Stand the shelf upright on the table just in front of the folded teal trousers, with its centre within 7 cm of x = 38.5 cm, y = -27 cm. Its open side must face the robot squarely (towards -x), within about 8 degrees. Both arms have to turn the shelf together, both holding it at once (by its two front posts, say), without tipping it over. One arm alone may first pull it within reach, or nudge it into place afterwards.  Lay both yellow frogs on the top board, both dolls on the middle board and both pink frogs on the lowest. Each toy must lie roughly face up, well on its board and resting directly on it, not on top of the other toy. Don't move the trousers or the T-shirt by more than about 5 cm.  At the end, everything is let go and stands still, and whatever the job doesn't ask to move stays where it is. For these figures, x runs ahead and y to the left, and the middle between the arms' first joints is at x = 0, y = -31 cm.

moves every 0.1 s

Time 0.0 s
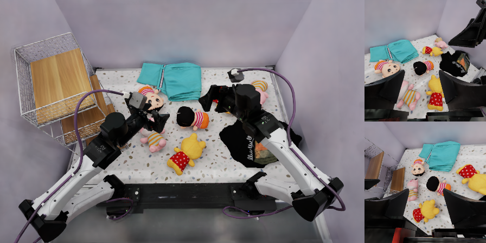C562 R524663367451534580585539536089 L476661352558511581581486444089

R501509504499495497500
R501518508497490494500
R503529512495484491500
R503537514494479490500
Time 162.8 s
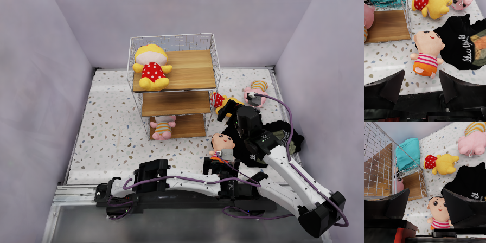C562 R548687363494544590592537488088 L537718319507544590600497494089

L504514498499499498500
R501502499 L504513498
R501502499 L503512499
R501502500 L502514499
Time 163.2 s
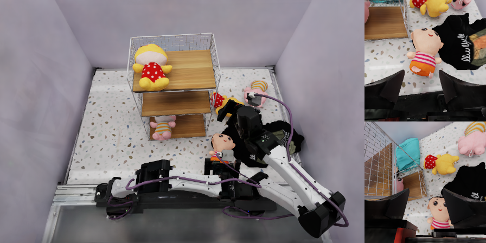C562 R548687363494544590592537488088 L539720319507544589600495494089

R501502500 L500512499
L499510499
L498507499
L497505499
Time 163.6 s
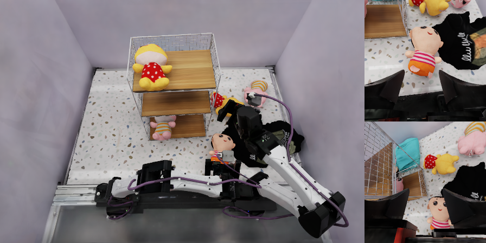C562 R548687363494544590592537488088 L540721319507544589600494495089

L497505499
L497505499
L497505499
L497504499
L497503499
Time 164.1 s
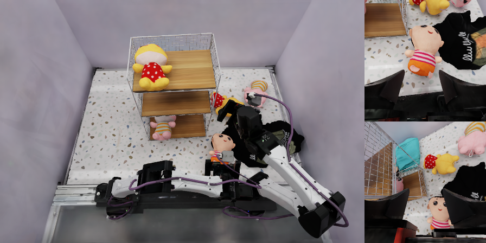C562 R548687363494544589592537488088 L540723319507544589600494495089

L498501500
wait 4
L499501501505500500500
L500502501510501500500
L501502503516502500500
L502501504521502500500
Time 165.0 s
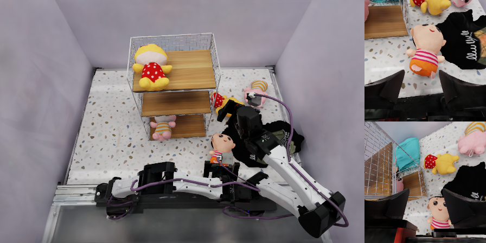C562 R548687363494544589592537488088 L538725319507540592600498494089

L506499505523502499500
L508496508524502498500
L507497509523502497500
L506498510521502497500
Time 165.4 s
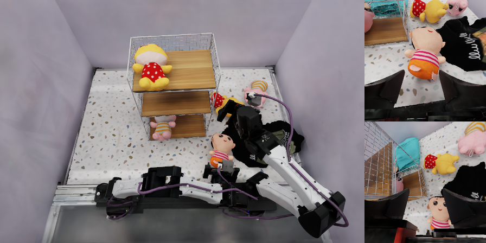C562 R548687363494544589592537488088 L539728320508526596600500491089

L507500510516501497500
L509503510511501496500
L509504510508500496500
L507505511506499496500
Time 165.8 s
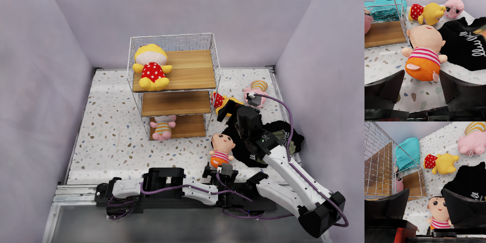C562 R548687363494544589592537488088 L539733321511517598599502488089

L508500511505499496500
L506500511505498496500
L502501512505498498500
L502500512504497498500
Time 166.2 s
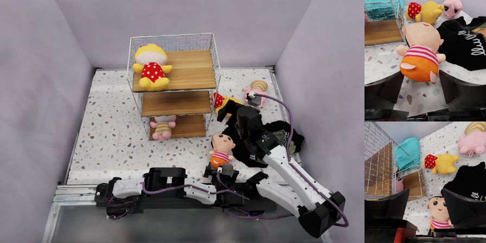C562 R548687363494544589592537488088 L541736322513516598599500487089

L501498511504497498500
L500497510504497498500
L501496510504498498500
L500496509504498498500
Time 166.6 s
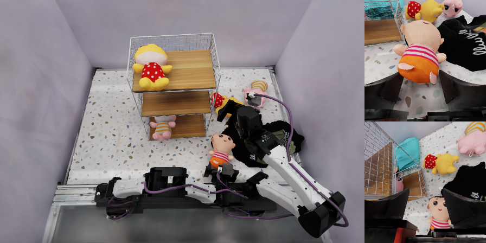C562 R548687363494544589592537488088 L541737323513516598599500487089

L499497509504497498500
L501494509504497497460
L500493508503497498460
L500492508503497497460
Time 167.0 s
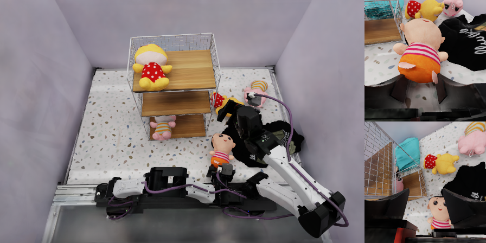C562 R548687363494544589592537488088 L541738323513515598599501487062

L499492507503497498460
L500492507503497498460
L500493507503497498460
L500493505503498498490
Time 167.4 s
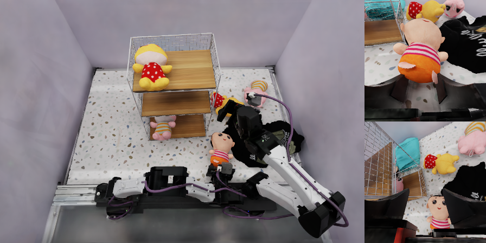C562 R548687363494544589592537488088 L541738325511514598599501489062

L501494503502499498490
L502495500
L501497499
L500498499
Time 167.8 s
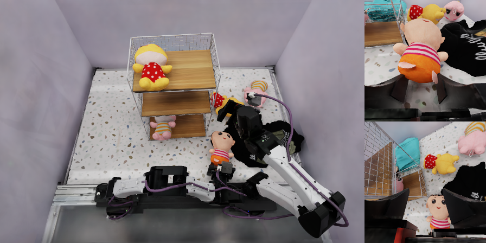C562 R548687363494544589592537488088 L541736326511512599599499489062

hold
hold
hold
hold
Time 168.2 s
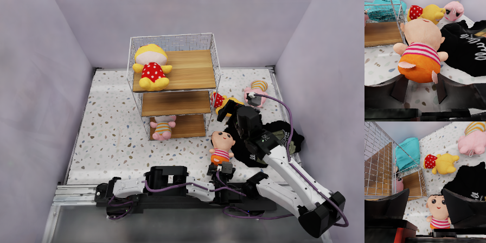C562 R548687363494544589592537488088 L541736326511512599599499489062

hold
hold
L501498500
L501498500
R510499503501500501500 L501485500
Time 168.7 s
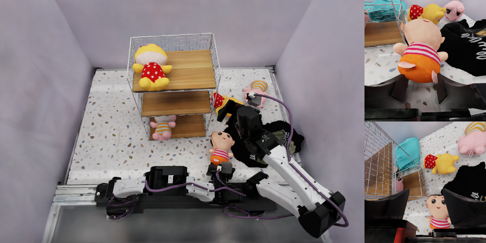C562 R548687363494544589592537488088 L541737326511512599599500489062

R520497507501500502500 L501471500
R523496509501503502500 L500457498
R517494508502503502500 L499445496
R508494506501502502500 L500443495499502498490
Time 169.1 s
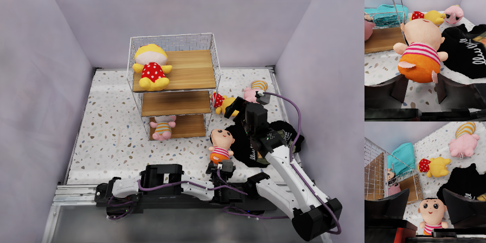C562 R556687366499545589590539482088 L539728326510512599599502489062

R503494504 L498444492498503498490
R502494504 L495446487497505498490
R498492502 L490449483496506500490
R497492502 L491465484496506501490
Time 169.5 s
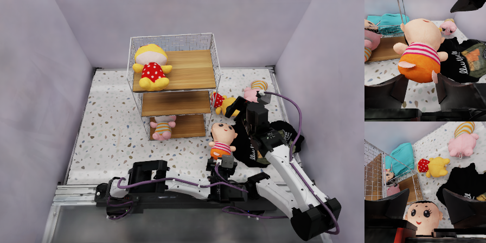C562 R557688366499546589590539480088 L538713325512512599599497488062

R497492502 L487471485496507502490
R498492502 L482475488495507502490
R498492502 L478472488494508502490
R498492502 L487473488494507499490
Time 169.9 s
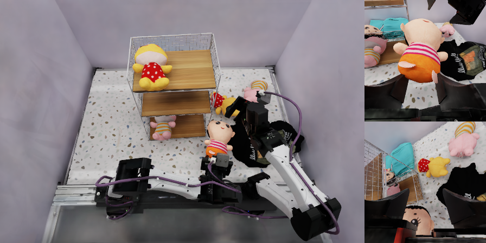C562 R557688366499546589590540481088 L532701322516513598599496484062

R498492502 L486470489494507498490
R499493502 L484473491494506498490
R500495501 L478474493494506499490
R500498501 L483479493495506499490
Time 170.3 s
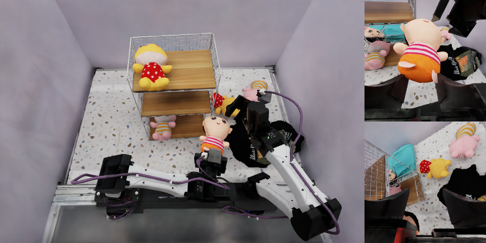C562 R557686367499544590590540481088 L526690321519515597598490482062

L482477494495506498490
L481477494495506498490
L479475494495506498490
L484480494495506499490
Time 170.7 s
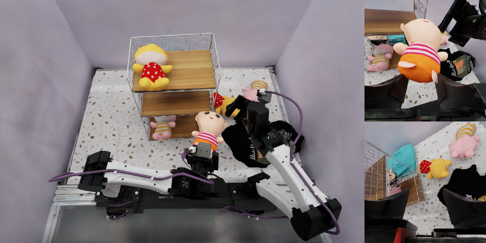C562 R557686367498544590590541482088 L520682322521515597597485481062

L482479495495506499490
L480481496496507500490
L476479497496508500490
L482483496496507500490
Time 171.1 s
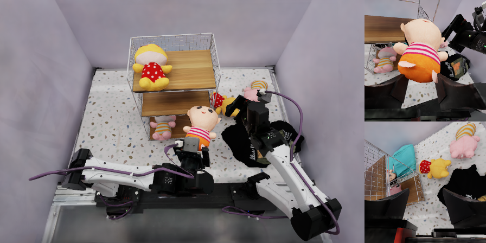C562 R557686367498544590590541482088 L512672322524516596596480479062

L490487510496504500490
L498495524496501502490
L502501530496500504490
L506502537497498502490
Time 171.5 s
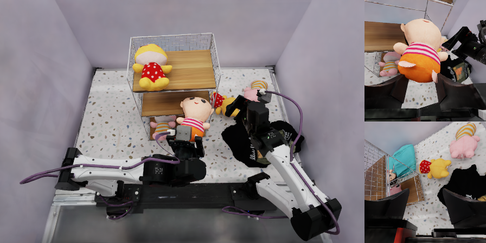C562 R557686367498544590590541482088 L506667329521516596596479482062

L512502536497499500490
L517503539497498499490
L518506529
L522506529497501500490
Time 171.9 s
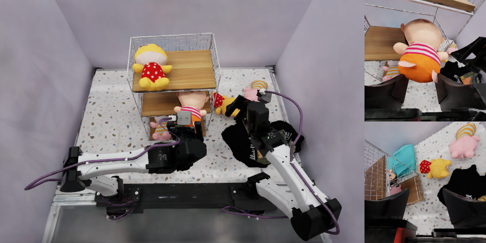C562 R557686367498544590590540482088 L504668342512518598598481492062

L524500531498501498490
L524496537498499496490
L523493542499497495490
L523491538499499494490
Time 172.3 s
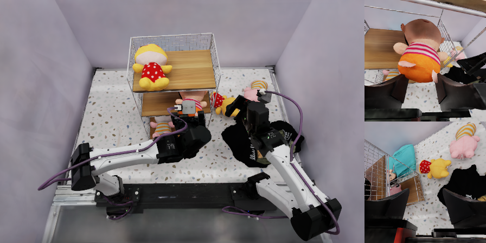C562 R557686367498544590590540482088 L506671354504519598599484499062

L523491532499500494490
L521491521499502494490
L521493517500503494490
L520496515500503494490
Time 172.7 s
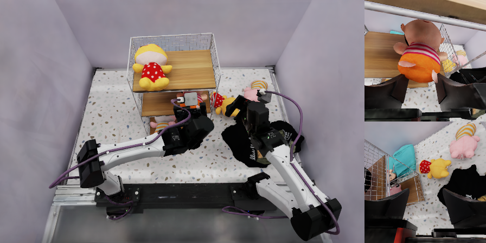C562 R557686367498544590590540482088 L507671360500519598599484503062

L520497516500503494490
L519497516499503494490
L519498511499504494490
L519497506500504494490
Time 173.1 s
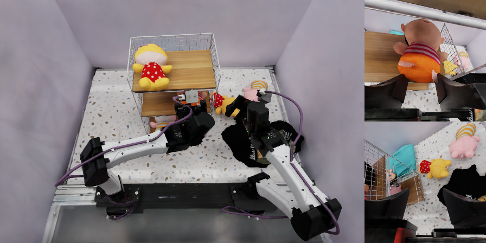C562 R557686367498544590590540482088 L507672364498519598599484505061

L518499504500505494490
L518502503500505494490
L517506503500505495490
L516508502499505496490
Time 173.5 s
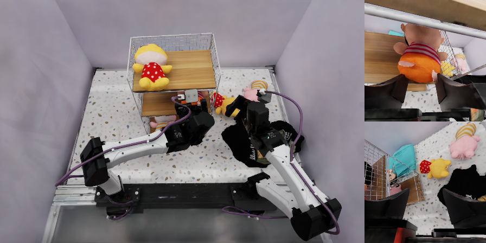C562 R557686367498544590590540482088 L508671365498518598598480505061

L515509502498505498490
L514508501498505498490
L514507501498505498490
L514507501498505498490
L514507501498505498490
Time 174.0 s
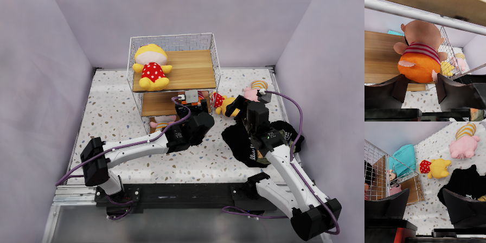C562 R557686367498544590590540482088 L509672365500518598598480504061

L513507501498504498490
L509504501499503498490
L506501501
L504500500
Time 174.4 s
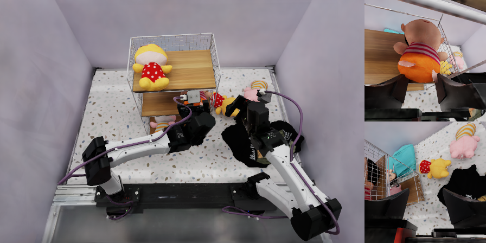C562 R557686367498544590590540482088 L512674365502519598598479502061

hold
hold
hold
hold
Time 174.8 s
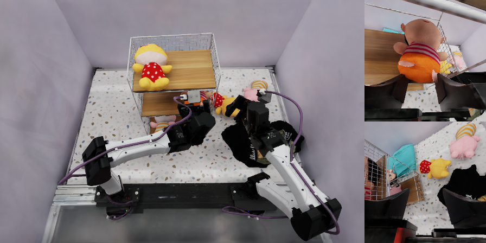C562 R557686367498544590590540482088 L512674365503519598598479501061

L500500500500500500528
L500500500500500500528
L500499500500500500527
hold
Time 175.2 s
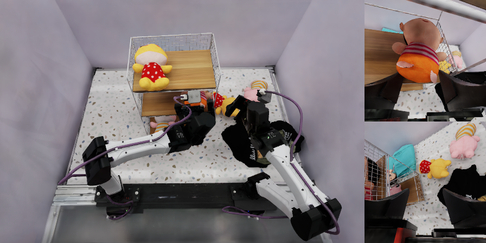C562 R557686367498544590590540482088 L512674365504519598598478500088

L498499500
L498499500
L498499500
L497496490
L497493479
L495490469
L494488463499499501500
